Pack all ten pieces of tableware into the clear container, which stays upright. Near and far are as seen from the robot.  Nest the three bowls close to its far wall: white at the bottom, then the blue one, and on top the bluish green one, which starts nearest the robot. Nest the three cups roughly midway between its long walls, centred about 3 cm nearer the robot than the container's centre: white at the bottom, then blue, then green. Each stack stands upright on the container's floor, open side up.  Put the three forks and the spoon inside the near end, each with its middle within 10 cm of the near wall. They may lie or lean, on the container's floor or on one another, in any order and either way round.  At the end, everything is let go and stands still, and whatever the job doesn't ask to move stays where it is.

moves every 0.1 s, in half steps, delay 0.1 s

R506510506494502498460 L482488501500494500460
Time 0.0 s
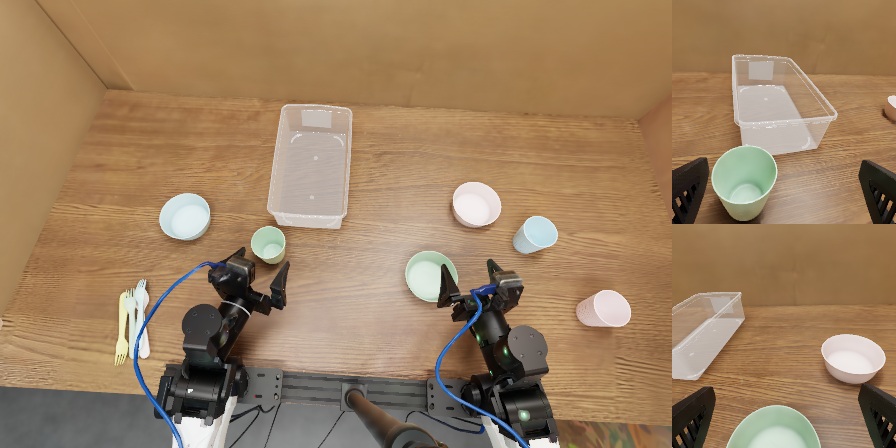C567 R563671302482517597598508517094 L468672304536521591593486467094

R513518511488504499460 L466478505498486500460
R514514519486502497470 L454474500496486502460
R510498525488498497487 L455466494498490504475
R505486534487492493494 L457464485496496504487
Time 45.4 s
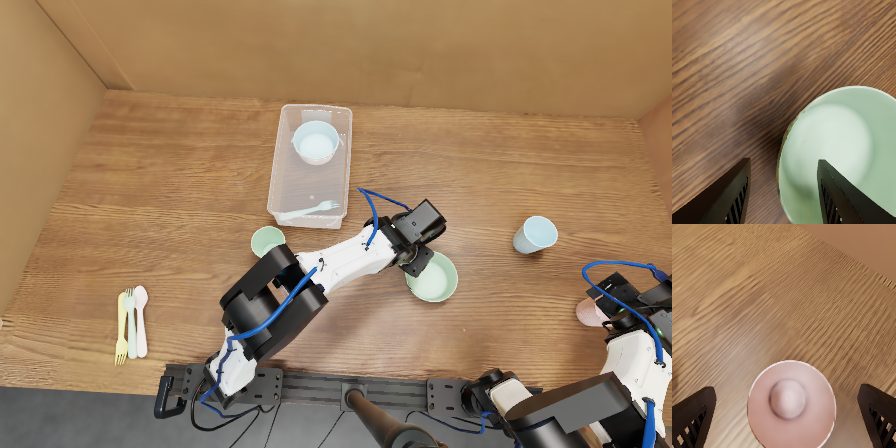C567 R649686288554572544564500423093 L547701313540591515572479434029

L492542495493500509483
L492542495493500509500
L492542495493500509500
L494540494493500509500
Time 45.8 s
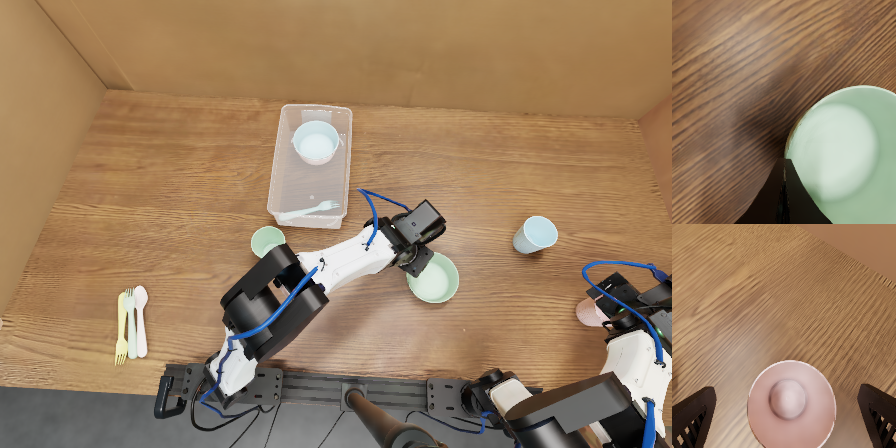C567 R649686288554572544564500423093 L547702313540591515572479434001

L494540494495500508500
L492538495495500508500
L500500506498500502500
L509460515502500496500
L489432535502488496500
L470406557504478494500
L443386589503458490500
L423366613507442485500
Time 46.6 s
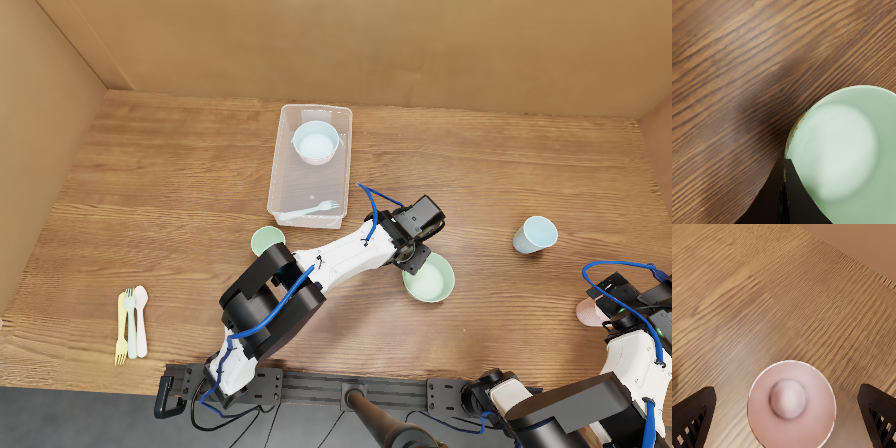C567 R649686288554572544564500423093 L543699314534593512576480438001

L412360629509426481500
L408366630511418481500
L402390630507410483500
L396406631505402486500
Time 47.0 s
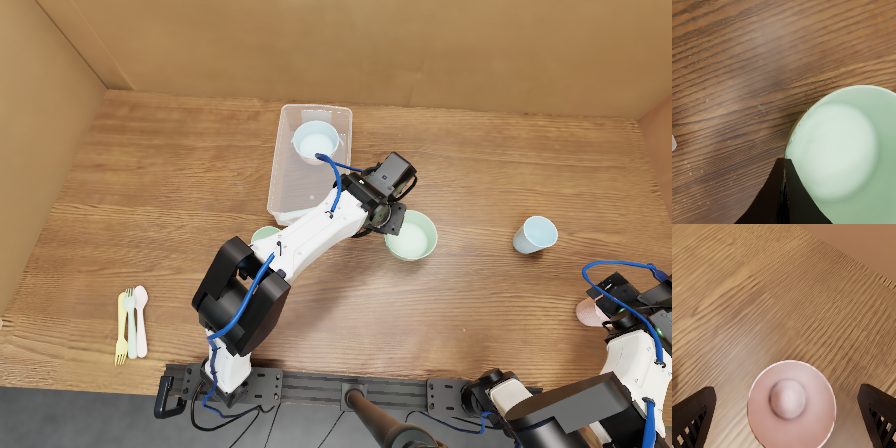C567 R649686288554572544564500423093 L528686332530592523593478469001

L390408633507396485500
L388412635507394485500
L384430634507394485500
L380446630505394488500
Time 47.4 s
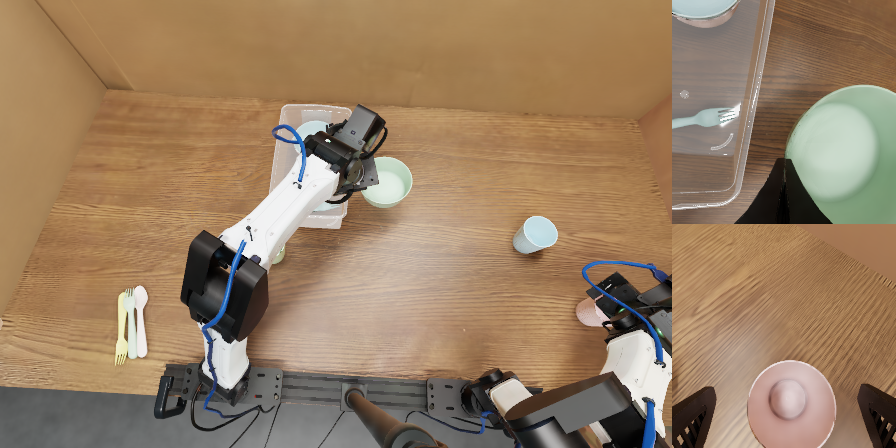C567 R649686288554572544564500423093 L511673352519591537594472518001

L379460620505402490500
L383464616507408489500
L389488593504422494500
L395510573500432498500
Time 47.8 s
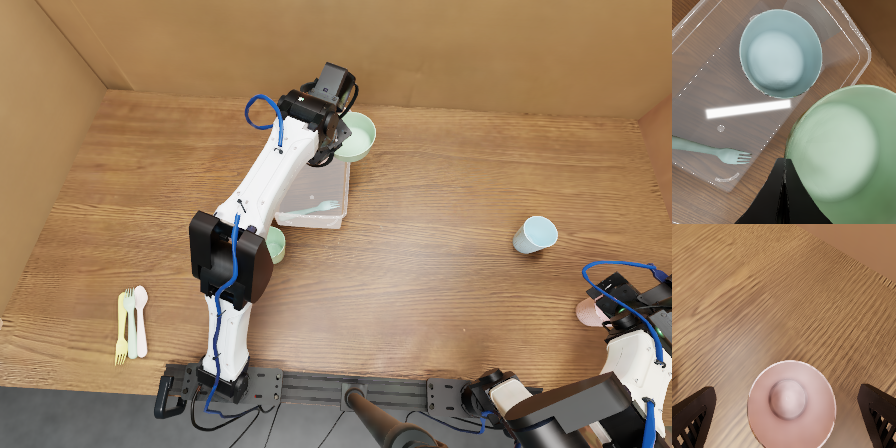C567 R649686288554572544564500423093 L494669370503591542574470560001

L418538555500446500500
L440554547504456500500
L467532537508472499500
L478516522508482499500
